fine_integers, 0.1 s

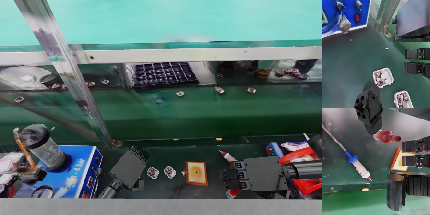R 236 -297 133, 16 -5 -99, -45 -89 -3, 58, tips -59 -58 142, -74 -124 140, -50 -144 139, -6 -90 64. L 307 128 65, 8 22 -97, 99 -9 6, 72, tips -58 71 137, -71 150 129, -49 176 130, -11 105 32. Base. Camera 59 2 755, 66 1 -75, 0 -100 0
23648,-29710,13260,30365,-7304,2589,5821,-5915,-5791,14200,-7382,-12415,14046,-5043,-14361,13920,-564,-9006,6388,30680,12806,6504,-22129,-20463,-3254,7159,-5781,7132,13656,-7132,15012,12877,-4927,17606,12995,-1107,10470,3223,0,0,0

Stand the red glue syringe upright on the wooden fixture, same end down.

23585,-29701,12173,30364,-7311,2586,5566,-5917,-5978,14096,-7298,-12263,13977,-4974,-14230,13872,-565,-9004,6378,30687,12800,6513,-22134,-20474,-3248,7386,-5772,7155,13639,-7097,14938,12862,-4927,17607,12995,-1107,10470,3224,2,-1,0
